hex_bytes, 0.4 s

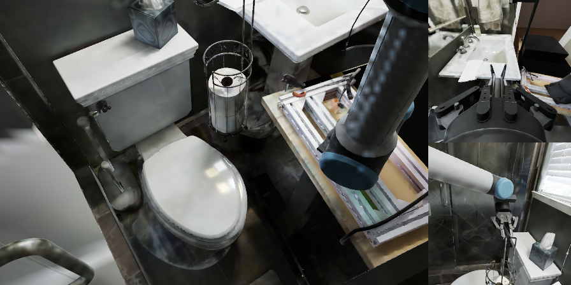R 47 441 759, 66 59 47, 58 1 -81, 24. Camera 1162, 0 84 55, 100 0 0

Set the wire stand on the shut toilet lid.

5AA8B253289F80979AFF0
